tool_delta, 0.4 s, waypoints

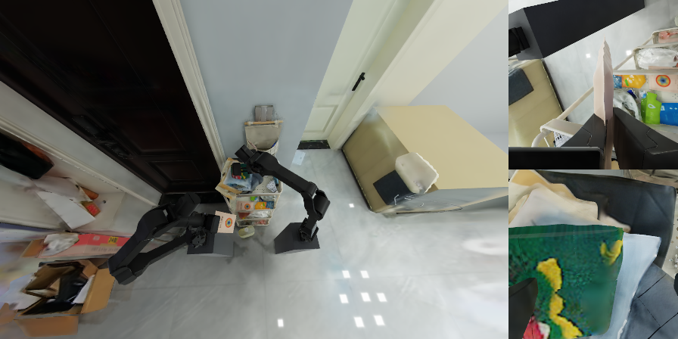R -31 643 413, -22 84 49, 97 14 20, 85. L -165 641 137, 60 79 10, -79 56 26, 2. Camera 1094, 0 85 53, 100 0 0

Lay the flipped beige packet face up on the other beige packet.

R505498480501500500501 L500500500500500500498
